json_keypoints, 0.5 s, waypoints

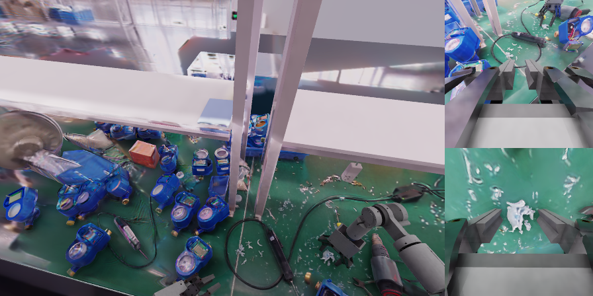R 413 -456 14, 1 0 -100, -80 -60 0, 60. L 278 24 176, 47 -60 -64, -79 -62 1, 17. Base. Camera 106 -2 954, 71 -1 -71, 0 -100 1
{"right": {"points": [412.4, -455.9, 134.3, 445.2, -432.4, 14.5, 381.5, -480.1, 14.1]}, "left": {"points": [221.6, 96.5, 252.8, 263.4, 12.6, 175.7, 292.8, 35.7, 175.5]}, "base": [0.0, 0.0, 0.000]}

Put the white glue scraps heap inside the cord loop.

{"right": {"points": [412.1, -456.2, 130.4, 445.6, -432.3, 10.5, 380.3, -481.0, 10.3]}, "left": {"points": [221.5, 96.4, 252.8, 262.7, 12.1, 175.7, 293.2, 36.1, 175.4]}}
